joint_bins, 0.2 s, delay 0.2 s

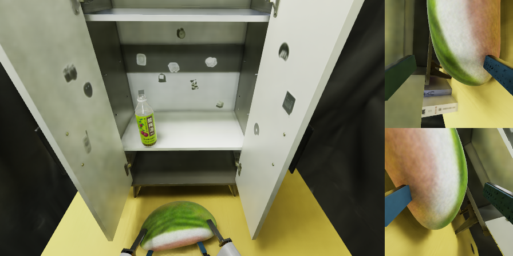R joints -114 95 70 -79 -18 -29 -60, 377 -51 102, 90 43 -5, 24 -39 89, 94. L joints -49 -97 125 -97 140 22 -39, 342 154 110, 93 -26 -25, -29 -13 -95, 94. Torso joints 283. Base. Camera 56 -1 812, 81 -2 -58, -2 -100 0

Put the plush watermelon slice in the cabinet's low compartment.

136 135 131 131 128 135 126 254 121 112 128 134 104 134 163 255 128 128 128 128
